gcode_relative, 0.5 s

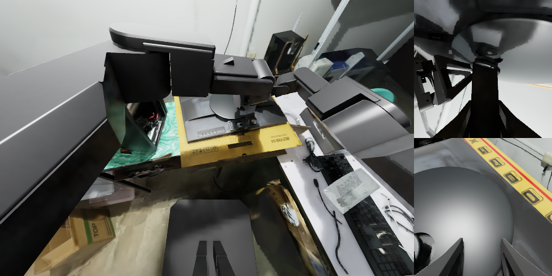R 712 -150 176, 28 77 -57, 94 -34 1, 42. L 631 -119 239, 69 -5 -72, -14 97 -20, 28. Base. Camera 218 27 626, 49 0 -87, 1 -100 1

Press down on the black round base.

T1 G91 G1 X0.0 Y0.0 Z0.0 A0.0 B0.0 C0.0 S42.3
T2 G91 G1 X0.6 Y-0.1 Z-6.3 A0.0 B0.1 C0.9 S0.0
